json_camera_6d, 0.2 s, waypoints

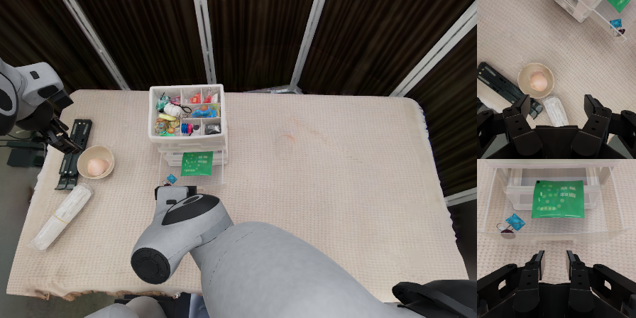R -139 116 737, 1 -18 98, 100 -1 -1, 28. L -414 -49 628, 1 37 93, 64 71 -29, 68. Camera 847, -1 -37 -93
{"right": {"position": [-0.139, 0.116, 0.737], "rotation": [-0.017, -0.984, -0.177, 1.000, -0.014, -0.013], "gripper": 0.028}, "left": {"position": [-0.414, -0.049, 0.628], "rotation": [0.770, -0.596, 0.228, 0.638, 0.713, -0.292], "gripper": 0.068}}

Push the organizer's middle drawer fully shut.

{"right": {"position": [-0.138, 0.093, 0.750], "rotation": [-0.020, -0.984, -0.177, 1.000, -0.018, -0.010], "gripper": 0.028}, "left": {"position": [-0.414, -0.049, 0.628], "rotation": [0.769, -0.597, 0.229, 0.639, 0.711, -0.293], "gripper": 0.068}}
